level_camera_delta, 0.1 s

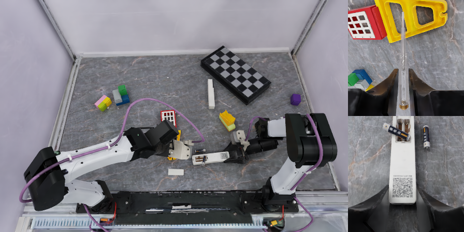R 176 937 344, -93 37 -10, -10 0 99, 36. L -86 850 368, 24 88 41, -13 45 -88, 13. Camera 955, -3 87 49, 100 3 0

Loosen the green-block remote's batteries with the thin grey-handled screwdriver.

R502503500499499497473 L494504514500479478487
